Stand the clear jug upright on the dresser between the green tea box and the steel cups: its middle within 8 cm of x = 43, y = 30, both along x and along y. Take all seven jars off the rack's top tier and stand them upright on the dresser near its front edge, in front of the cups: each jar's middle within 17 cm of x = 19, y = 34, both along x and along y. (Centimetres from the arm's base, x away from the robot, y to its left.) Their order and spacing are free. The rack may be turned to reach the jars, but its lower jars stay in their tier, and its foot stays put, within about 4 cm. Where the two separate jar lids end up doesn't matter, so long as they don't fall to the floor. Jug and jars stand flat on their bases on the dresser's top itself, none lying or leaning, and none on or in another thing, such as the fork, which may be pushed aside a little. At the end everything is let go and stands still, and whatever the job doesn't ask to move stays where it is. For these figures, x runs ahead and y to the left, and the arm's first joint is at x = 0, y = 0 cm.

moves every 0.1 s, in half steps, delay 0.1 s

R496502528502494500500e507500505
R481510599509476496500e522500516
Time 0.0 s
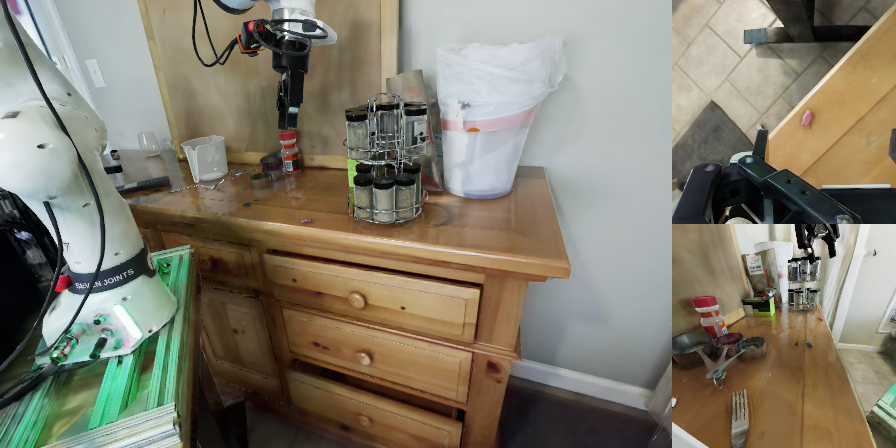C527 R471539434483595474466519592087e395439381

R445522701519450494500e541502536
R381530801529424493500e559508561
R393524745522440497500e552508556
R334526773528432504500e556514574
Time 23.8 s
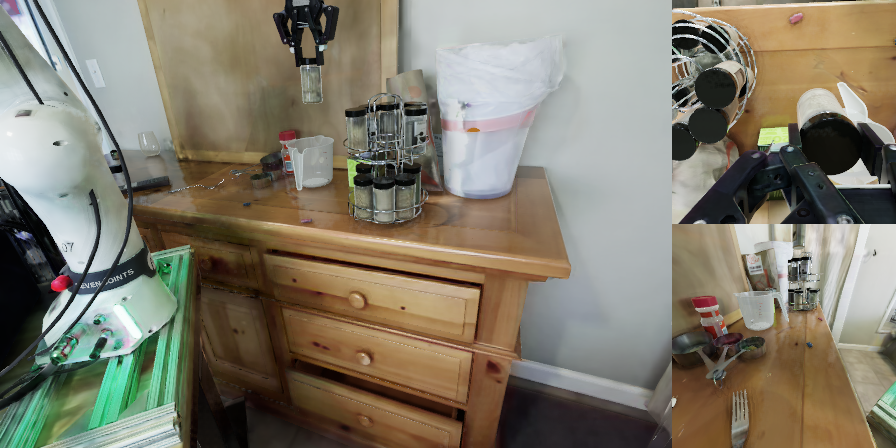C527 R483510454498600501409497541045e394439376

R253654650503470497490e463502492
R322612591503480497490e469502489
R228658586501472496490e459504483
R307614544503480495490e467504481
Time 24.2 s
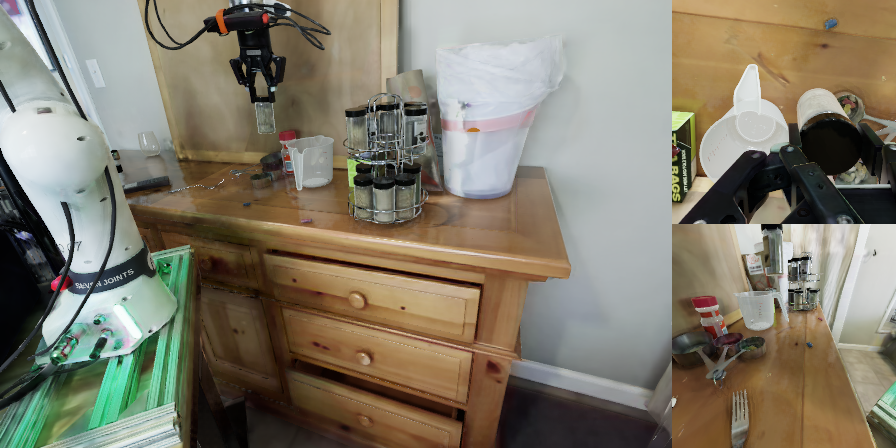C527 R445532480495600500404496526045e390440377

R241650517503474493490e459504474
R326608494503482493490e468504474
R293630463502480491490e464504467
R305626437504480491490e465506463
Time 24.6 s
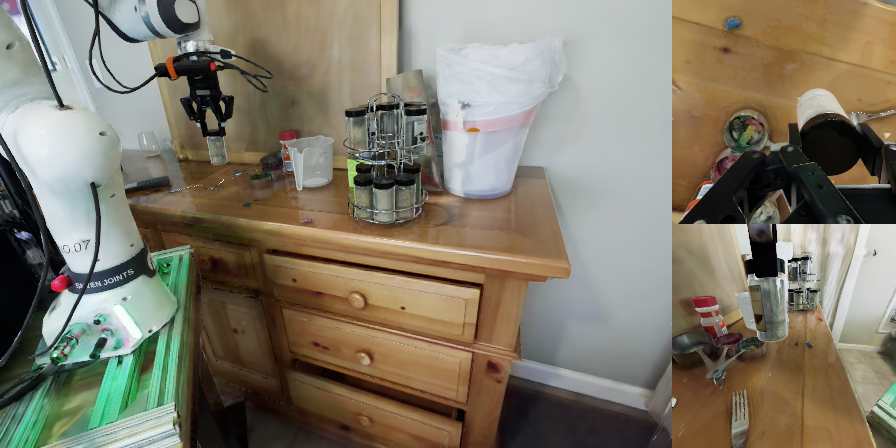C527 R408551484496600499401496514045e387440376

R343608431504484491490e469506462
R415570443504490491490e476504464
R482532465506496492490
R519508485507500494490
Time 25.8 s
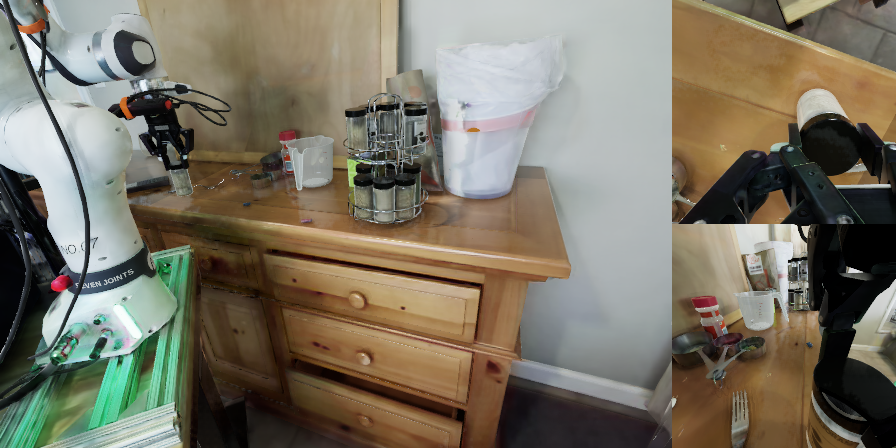C527 R388564475501600501400501508045e383441371

R497500503
R497502503
R497502503
R497502503
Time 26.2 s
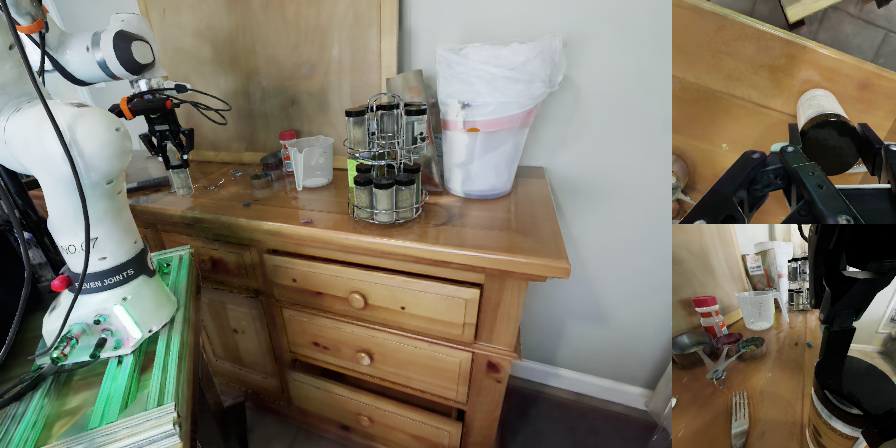C527 R389564475501600501400501507045e383441371

R497502503
R497502503
R497502503
R497502503
R497520503
R497536503
R497538503
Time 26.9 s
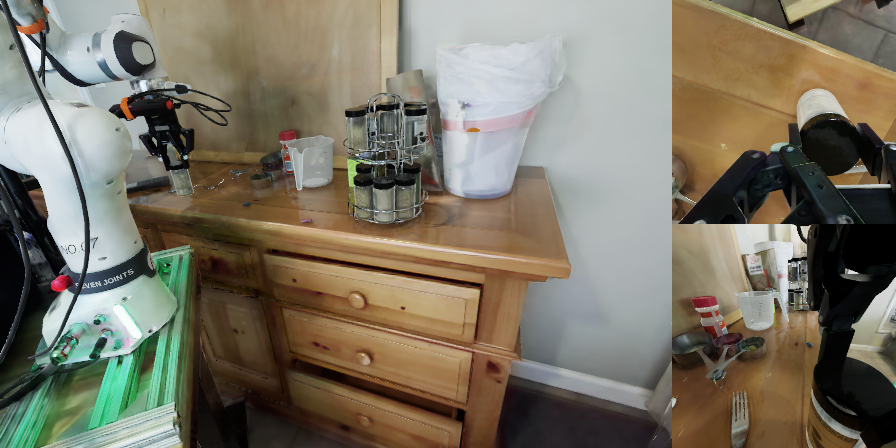C527 R388565475500600501400500506045e383441372

R500534498
R502520498498502498514
R504510499500502498514
R506504499499502496514
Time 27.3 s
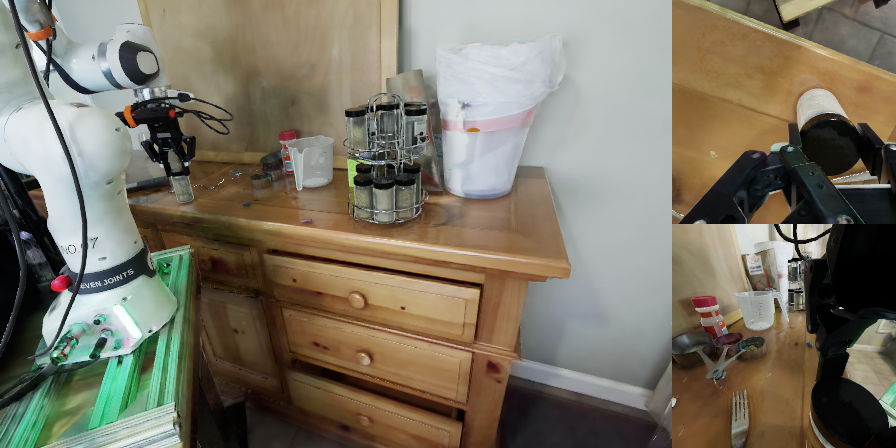C527 R387569475499600500400499506052e385440375

R506500499499502496507
R506450499
R506400499
R505404497
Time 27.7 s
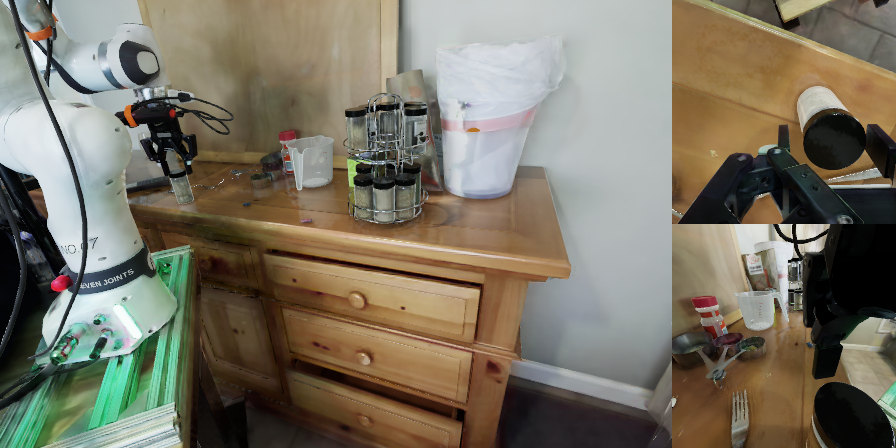C527 R388568476499600500400499506059e384440374

R505424495
R501460487
R499484486
R499492486
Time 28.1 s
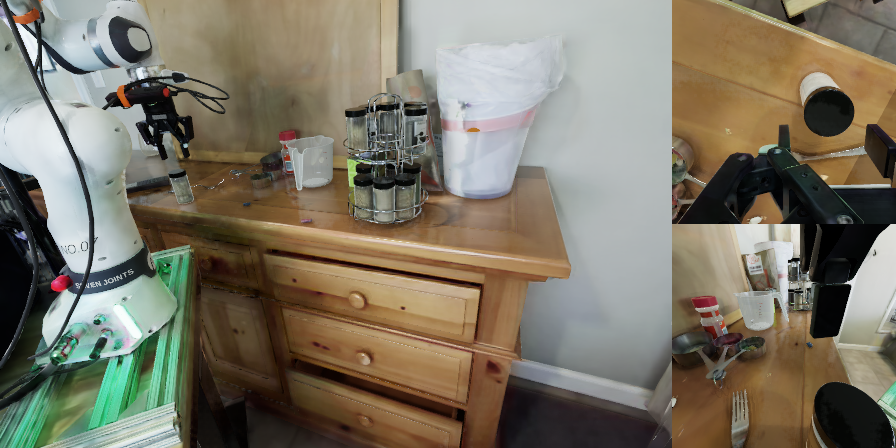C527 R388558477501600501400501507059e381441369

R497494486
R498494490
R496492493
R495494497
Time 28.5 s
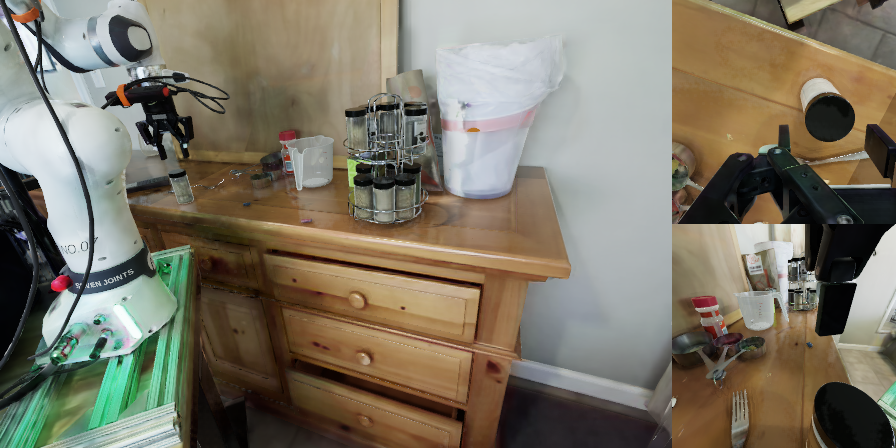C527 R389558476501600500400501507059e381441368

R496496499
hold
hold
hold
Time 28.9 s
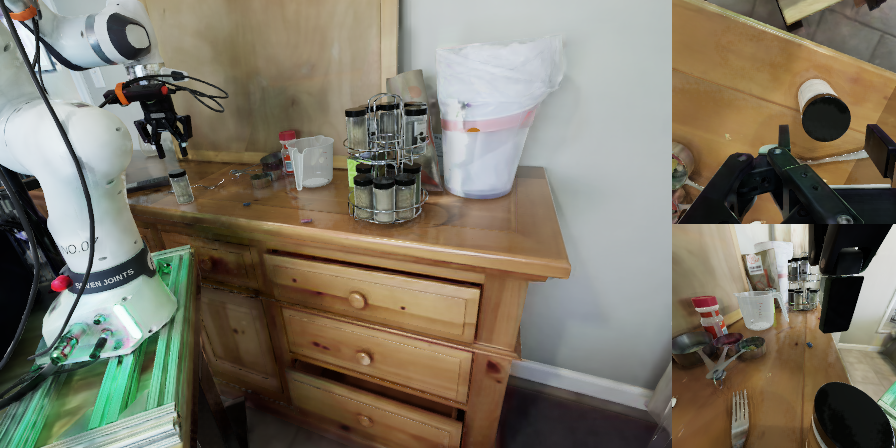C527 R388557475500600500400500507059e381441367

hold
R523492509500506502500e503498505
R587468530501526504500e513496522
R688432550503554505500e528492541
R808396547503584505500e549490561
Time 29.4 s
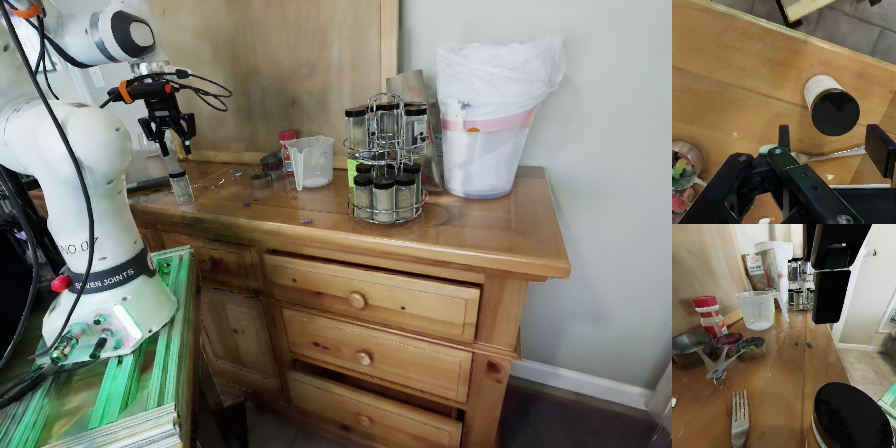C527 R393554477499600501401499513059e382441368

R758416534500568502500e544490558
R823410489497582503500e564490567
R716448486494558501500e554492556
R797430427492580500500e572494554
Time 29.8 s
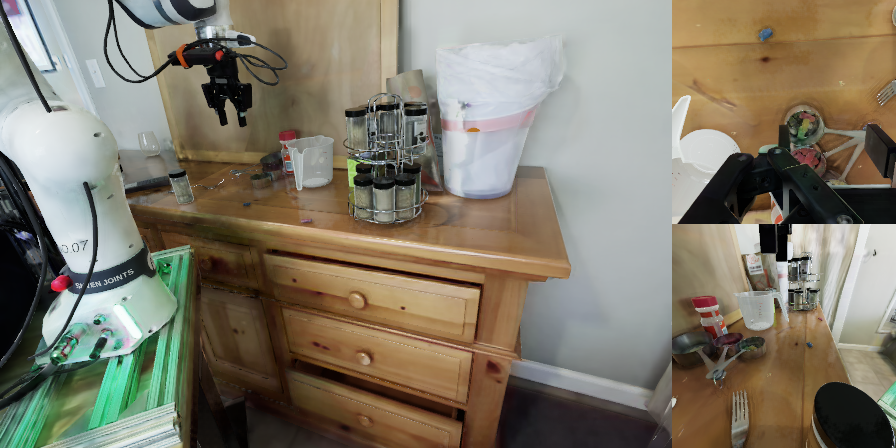C527 R441538478496600506415494552059e388440373

R714454441491560498500e559496542
R784436370491578496500e574498537
R701460401491558496500e560498530
R736448338489572496500e569500523
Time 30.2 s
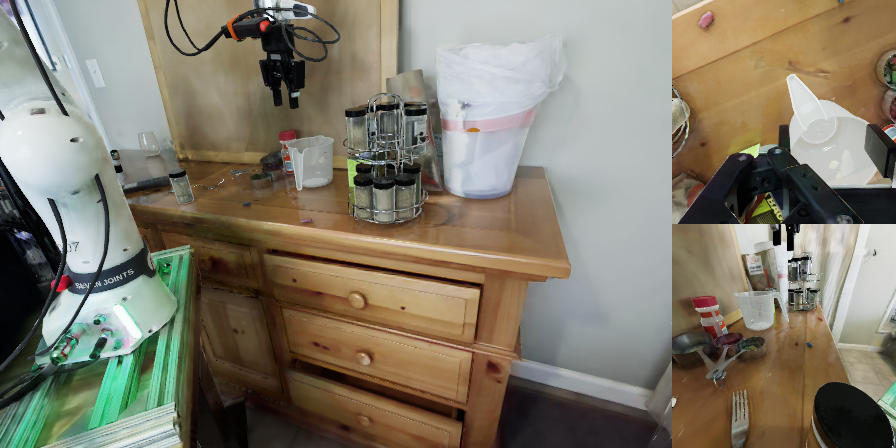C527 R474529464497600506434494575059e393439376

R724450310487574497500e570502519
R668464354487558497500e557502518
R624476386487544499500e551502515
R567494450489526498500e538502516
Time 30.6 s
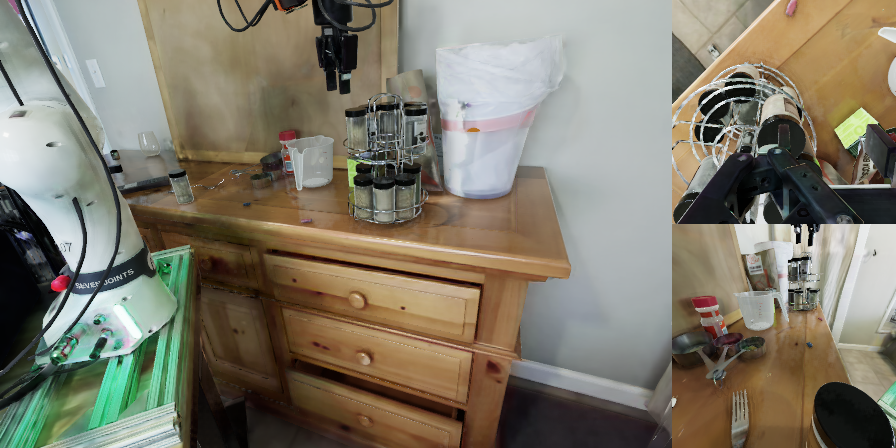C527 R504521436499600505463495593059e400439377

R537502483489514498500
R522506497489508498500
R520506498489508498500
R518506498491506498500
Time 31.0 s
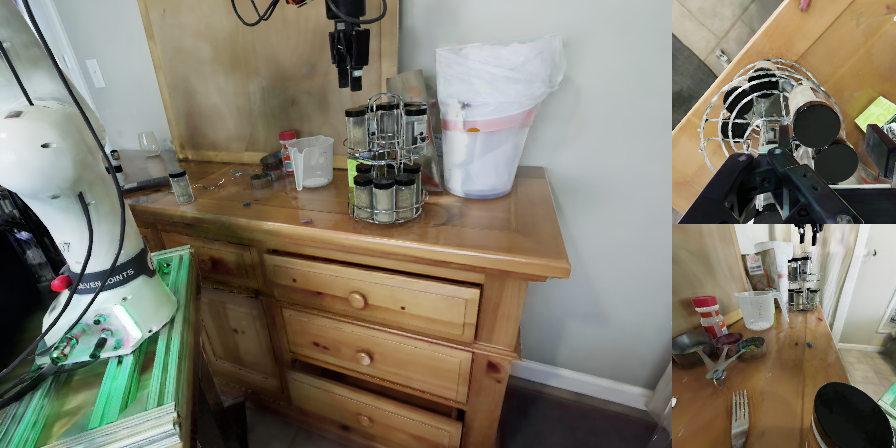C527 R507520434499600504466496594059e402439377

R518506500491506498500
R516506500493504497500
R513504501496504499500
R508502498
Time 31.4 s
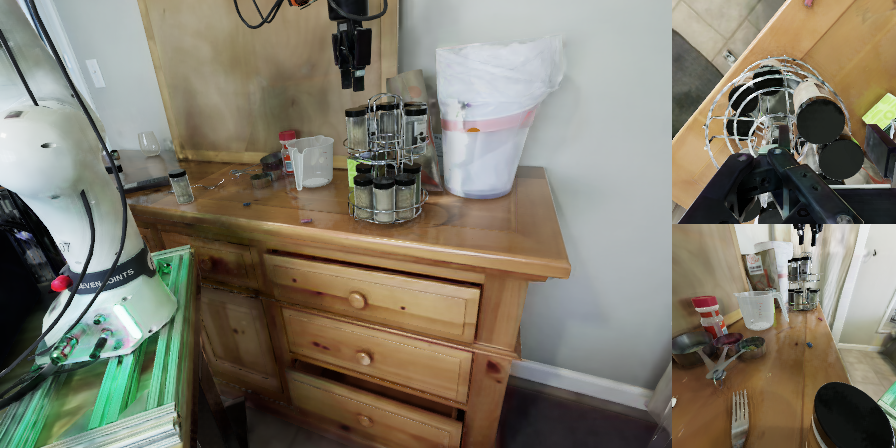C527 R509521434500600500468500595059e403439378

R503500497
R501498496
R497498497
hold
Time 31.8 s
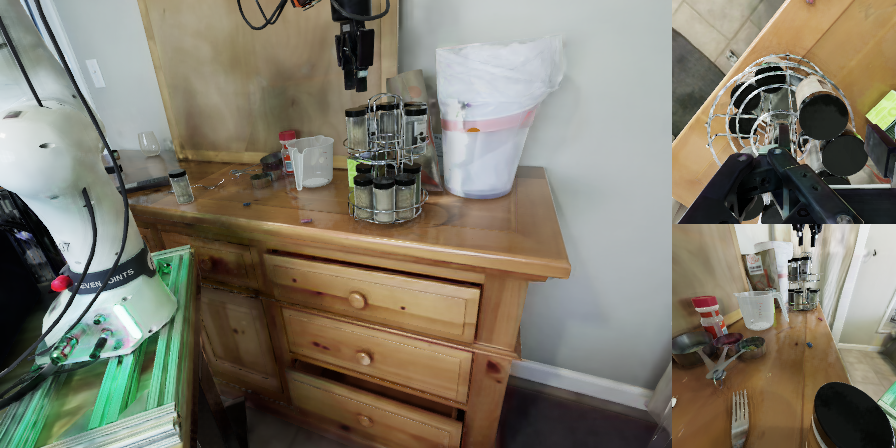C527 R510521434500600500469500595059e404440379

R496498501
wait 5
R496518499
R496534499500504500500
R496546499
R498550500
R503548503502504498500
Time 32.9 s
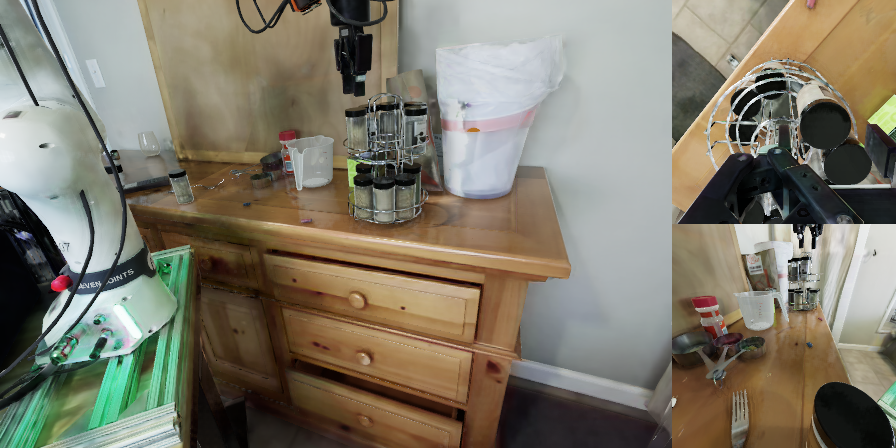C527 R508524433499600499470500595059e404440379

R505540505502504498500
R505536505
R508534506
R508534506
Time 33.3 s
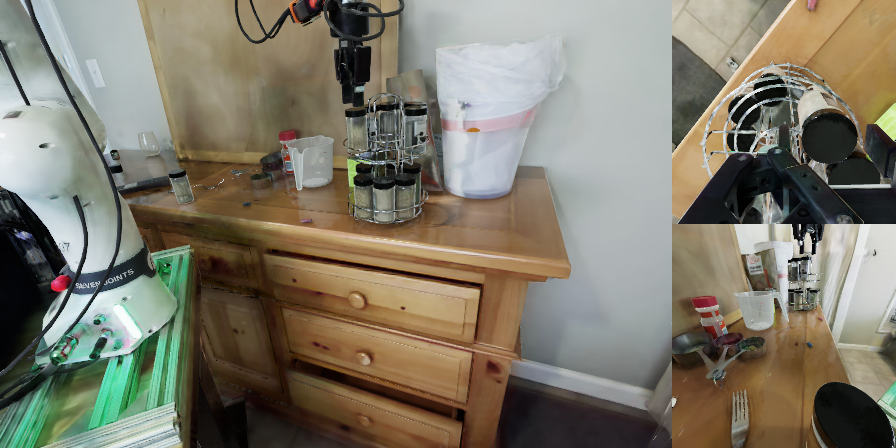C527 R508528433498600499471500596059e405440379

R508534506
R508532506
R507526505
R509520504
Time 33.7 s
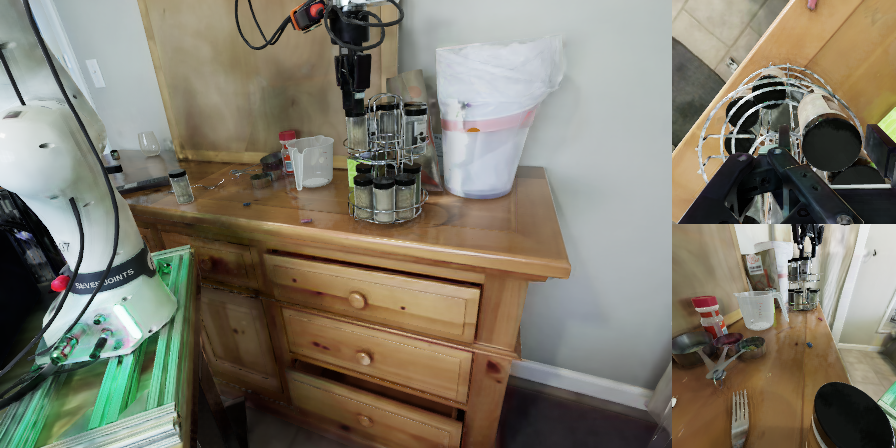C527 R508531433498600499471500596059e405440379

R509516504
R510514506
R510514506
R508514506
R505512505
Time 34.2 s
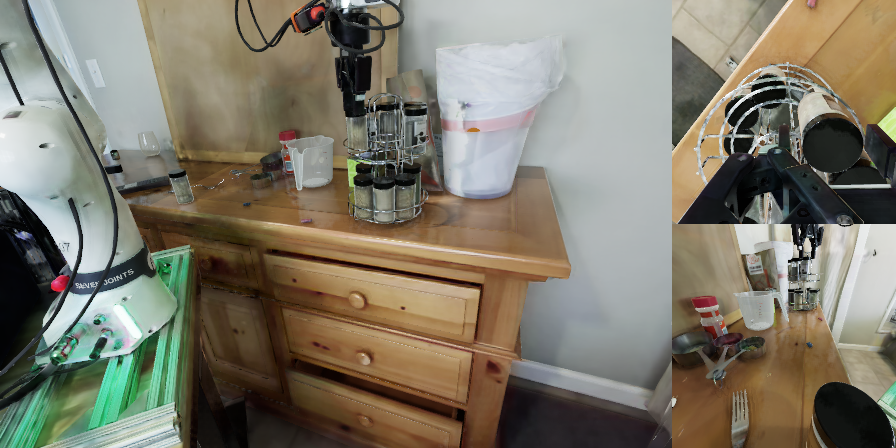C527 R508532434499600500471500596059e405440379

R503510503
R502504502
hold
hold
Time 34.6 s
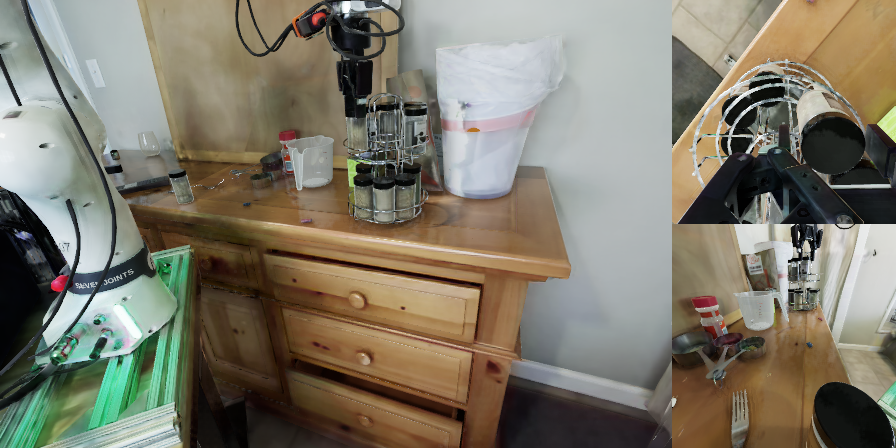C527 R509533434500600500472500596059e406440379

hold
R500498500500500500460
R500498500500500500460
R500498500500500500460
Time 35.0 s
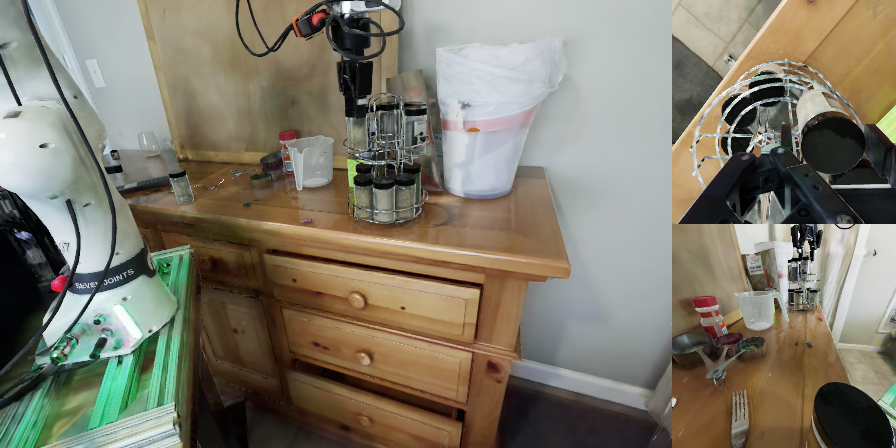C527 R509533434500600500472500596046e406440379

R500498500500500500460
R500498500500500500460
R500498500500500500460
R500498500500500500460
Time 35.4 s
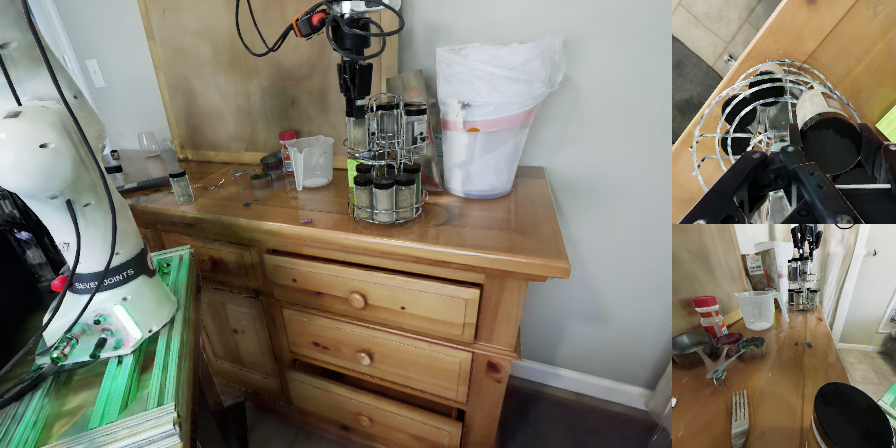C527 R509533434500600500472500596045e406440379

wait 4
R500448500
R500398500
R477358505
R455338510
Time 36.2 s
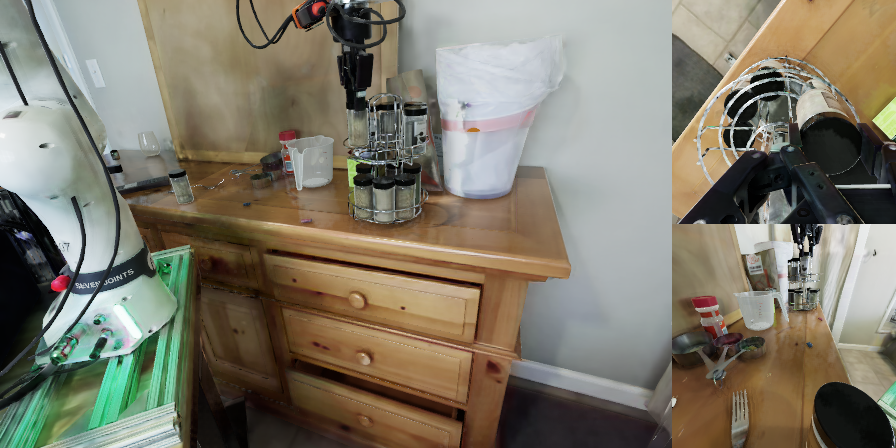C527 R509524434500600500472500596045e404440379

R455382510
R465432508
R480478504
R489500505
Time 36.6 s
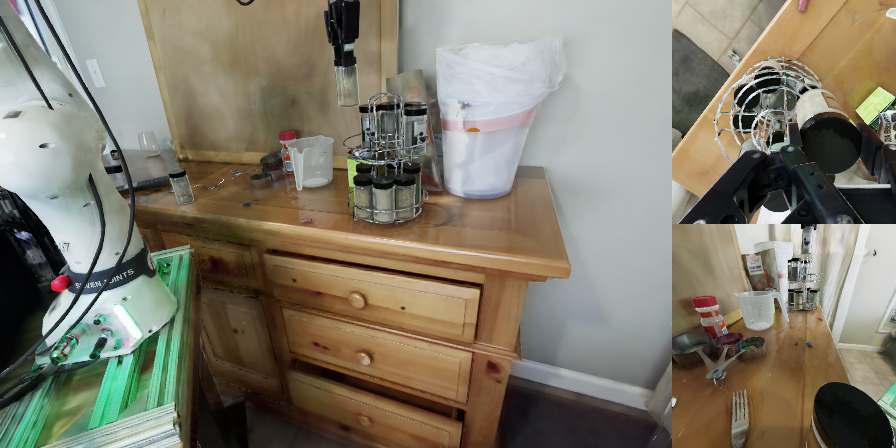C527 R504508435502600500472501596045e399439377

R493506504
R495504505
R497500507
R497496507
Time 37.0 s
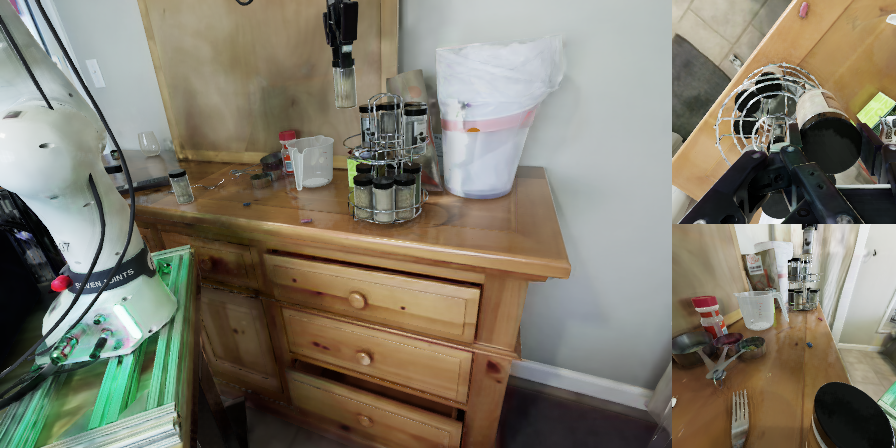C527 R504510435500600499472501596045e399439377

R499494506
R501494504
hold
hold
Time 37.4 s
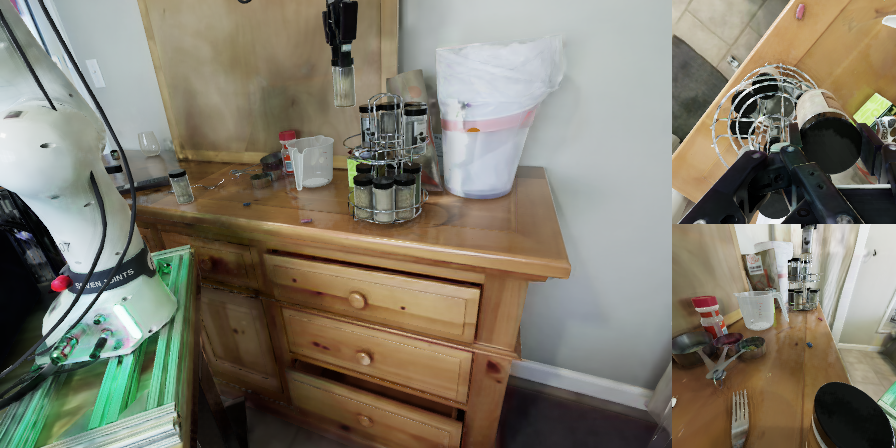C527 R504509436500600500472500596045e400439377

hold
hold
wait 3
R486508518e494500499
R447532565502496500490e485500499
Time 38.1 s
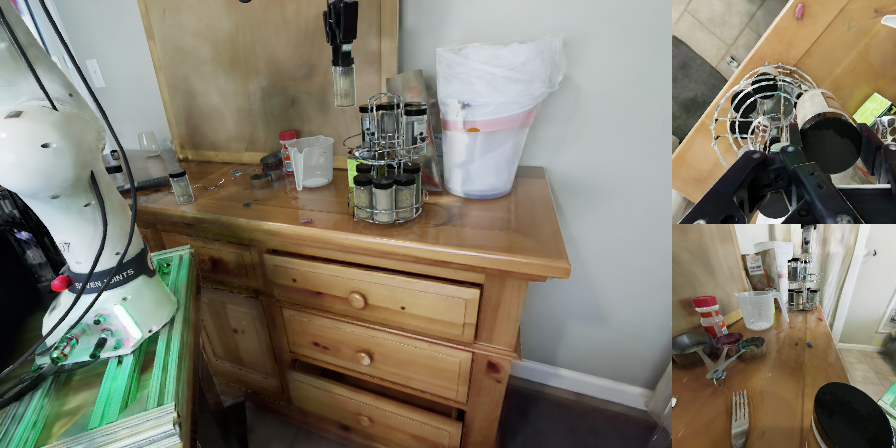C527 R503509436499600500472500596045e400439378

R387566626504490501490e471500500
R313606680504484501490e454500496
R344592636503488497490e456500494
R295612628501488496490e441502485
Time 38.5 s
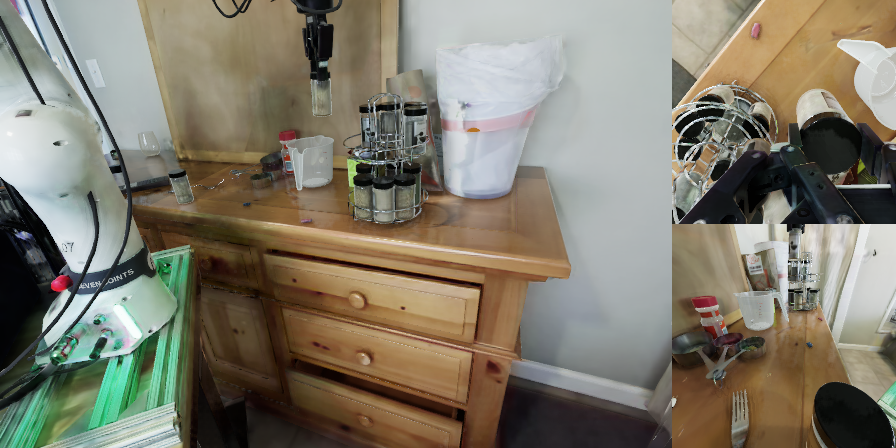C527 R483520460495600501465497594045e398439378

R248630608503488497490e428502471
R300604568503492495490e434502470
R264624543501492494490e427504459
R251636507502492491490e425508447
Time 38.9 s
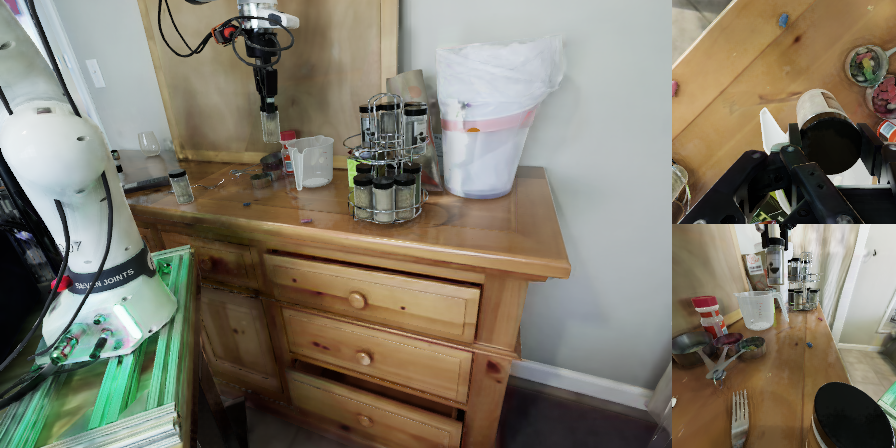C527 R448536477493600501459496591045e392439378

R317606488502496491490e438508451
R319614459501496487490e436510443
R342608437501500485490e441510439
R361604427501500485490e445512439
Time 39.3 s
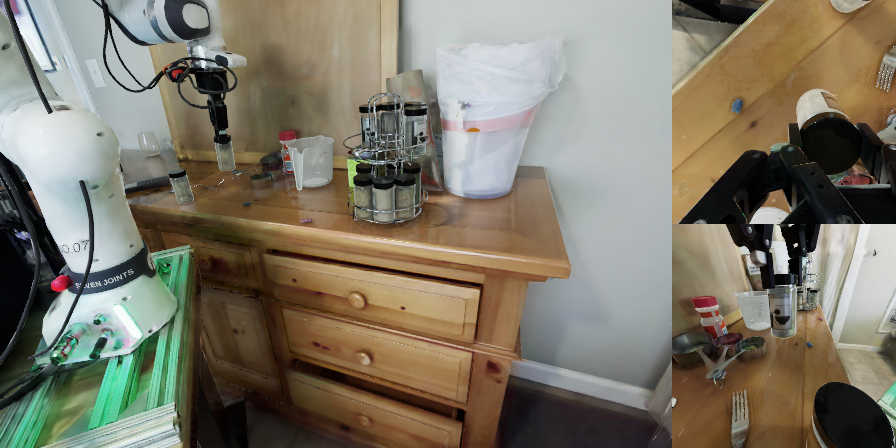C527 R414554478493600499456498590045e387440374

R405582431503500485490e455512445
R460548450505502487490e463510455
R501522467506502488490
R518508482506504490490
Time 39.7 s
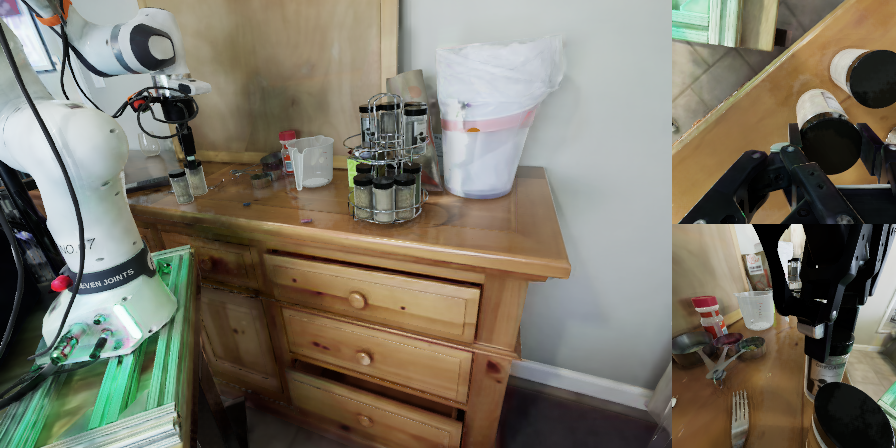C527 R400563471497600498455501589045e383441370

R520506487505502493490
R518506488505502493490
R518508488505502493490
R517506486505502495490
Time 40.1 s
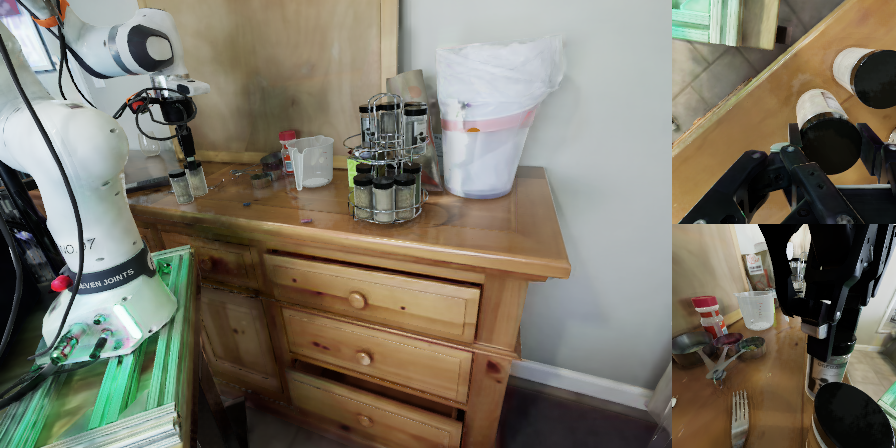C527 R401564470498600499455500590045e382441368

R512504489
R507500494
hold
hold
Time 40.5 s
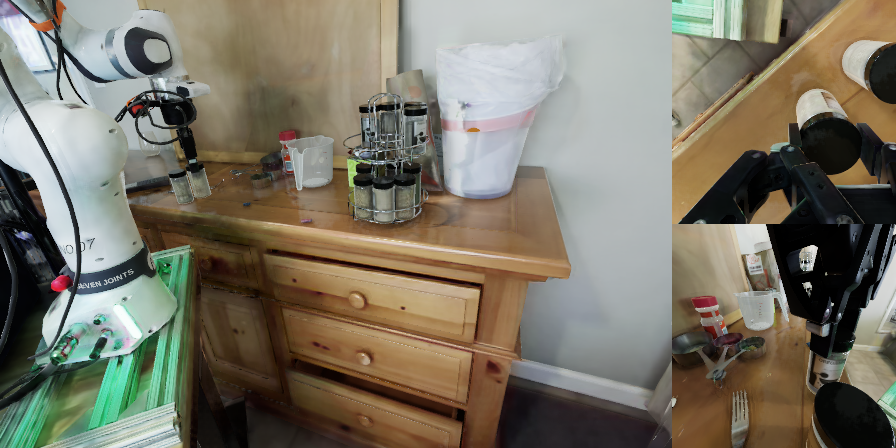C527 R402564469500600500457500590045e381441367

hold
hold
hold
R498520502
R498538502
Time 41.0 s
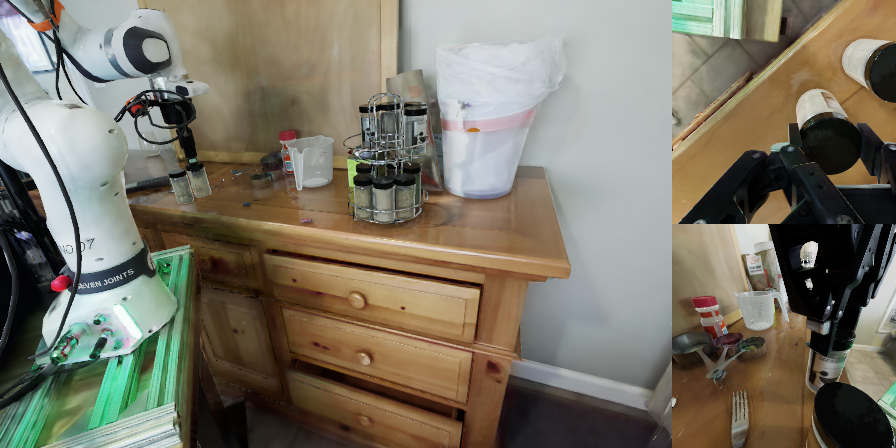C527 R403564469501600501457499590045e380441367

R498540500
R498536500
R498522502497498503514
R499512504498498500514
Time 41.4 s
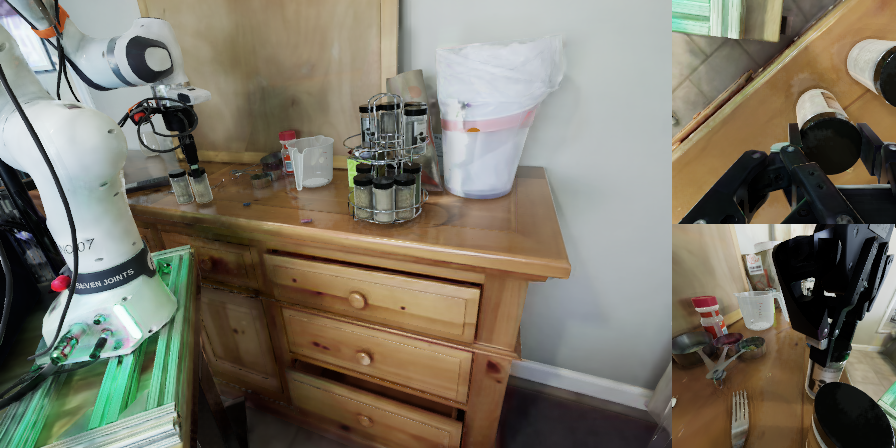C527 R403568469500600501457499590045e381441369

R499506504498498500514
R497504505498498500507
R499454504
R499404504
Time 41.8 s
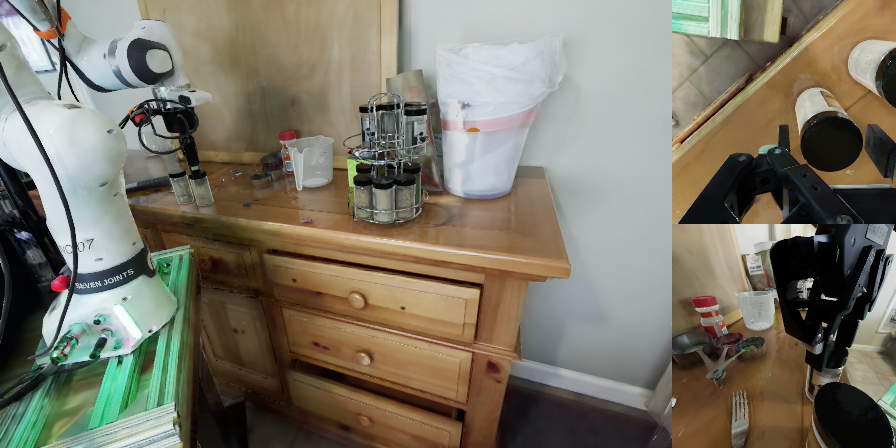C527 R402568469500600501456499590059e381441368

R498406502
R502426498
R500460492
R499484488
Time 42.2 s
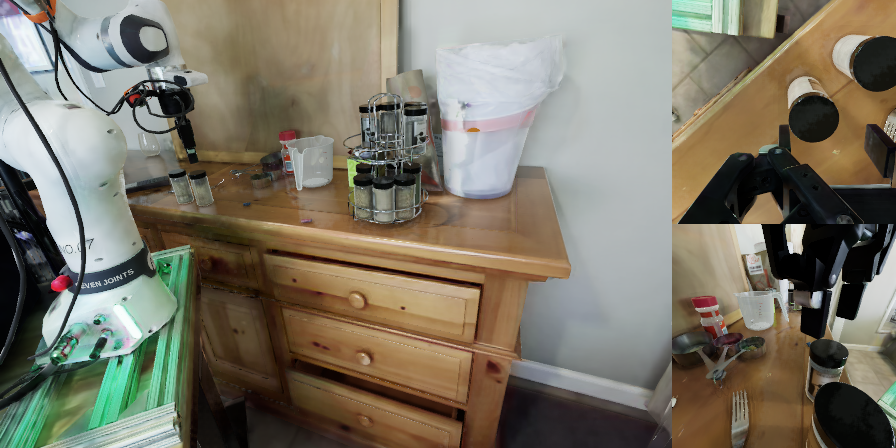C527 R403557471501600502456499590058e378442364

R497494488
R498496490
R498496492
R497494497
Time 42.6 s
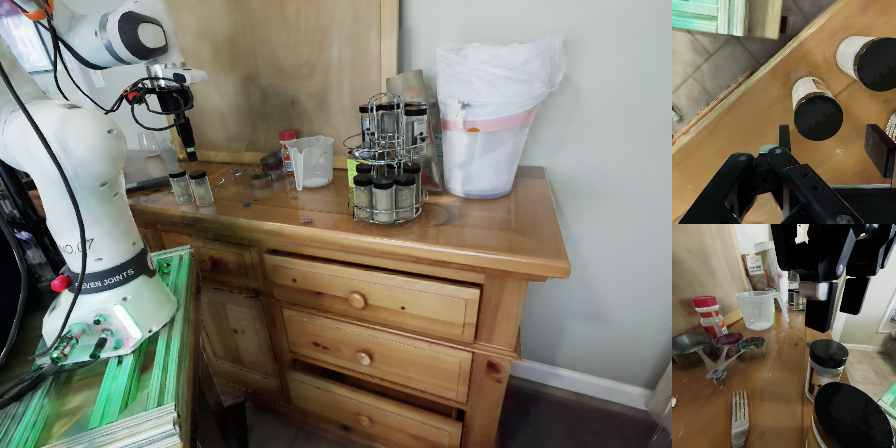C527 R403557469501600500456500590058e378442363

R496496499
R494496501
R496498501
hold
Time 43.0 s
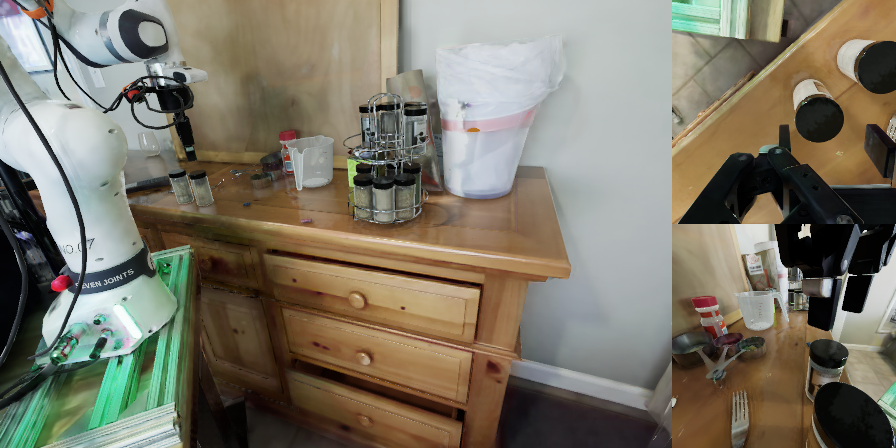C527 R402557469500600500456500590058e378442363

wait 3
R514492507500504500500e503498505
R547472526500514502500e513494522
R603444549503528505500e529488547
R680416564504544507500e549484573
